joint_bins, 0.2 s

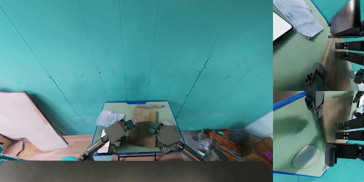R joints -120 89 -112 111 105 -34 46, 331 -144 44, 28 20 -94, -87 -35 -33, 52, tips -59 -61 140, -73 -122 139, -48 -138 137, -5 -90 64. L joints -77 -88 -73 73 -132 -57 -20, 370 66 39, 26 -24 -94, 81 -48 35, 53, tips -58 80 131, -65 138 125, -44 166 129, -11 105 33. Torso joints 23. Base. Camera 55 -2 704, 75 0 -66, 0 -100 0

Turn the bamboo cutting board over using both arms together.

130 135 131 117 131 122 121 113 128 128 128 128 128 128 128 128 128 128 128 128 125 124 127 115 127 123 136 107 128 128 128 128 128 128 128 128 128 128 128 128 128 128 128 128
